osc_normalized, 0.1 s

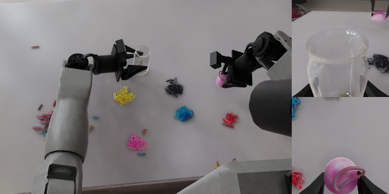R 513 -183 80, 4 27 -96, 99 -17 -1, 42. L 602 78 55, 17 -97 -18, -98 -18 0, 53. Camera 98 165 938, 39 -10 -92, -7 -99 7

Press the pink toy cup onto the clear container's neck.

[0.024, 0.074, 0.037, 0.003, 0.001, 0.013, 1.00, 0.000, 0.000, 0.000, 0.000, 0.000, 0.000, -0.02]
